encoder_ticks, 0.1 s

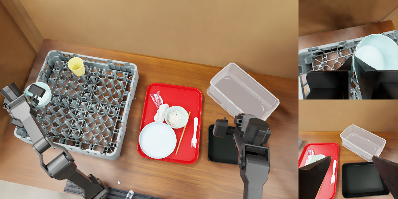R joints 0 69 73 -45 0 0, 346 -246 313, 76 1 -65, 2 -100 0, 86. L joints 52 107 91 -39 -1 -25, 298 632 186, 33 46 -82, 93 -28 22, 2. Camera 22 31 1158, 38 7 -92, 19 -98 0
2048,2830,2880,1535,2043,2043,86,2637,3269,3084,1600,2037,1763,2

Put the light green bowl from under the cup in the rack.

2048,2830,2880,1535,2043,2043,86,2637,3270,3072,1612,2036,1761,0
